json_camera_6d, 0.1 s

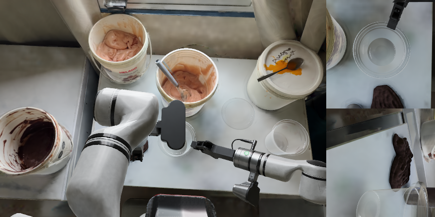R 101 116 784, -75 -13 65, -52 -49 -70, 10. L -61 104 679, 0 32 95, -3 95 -32, 33. Camera 907, 0 -32 -95
{"right": {"position": [0.101, 0.116, 0.784], "rotation": [-0.409, 0.862, -0.301, -0.519, -0.491, -0.700], "gripper": 0.010}, "left": {"position": [-0.061, 0.104, 0.679], "rotation": [1.000, 0.026, -0.010, -0.028, 0.946, -0.324], "gripper": 0.033}}

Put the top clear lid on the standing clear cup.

{"right": {"position": [0.103, 0.116, 0.783], "rotation": [-0.403, 0.867, -0.294, -0.526, -0.482, -0.700], "gripper": 0.025}, "left": {"position": [-0.061, 0.104, 0.679], "rotation": [1.000, 0.025, -0.010, -0.027, 0.946, -0.323], "gripper": 0.032}}
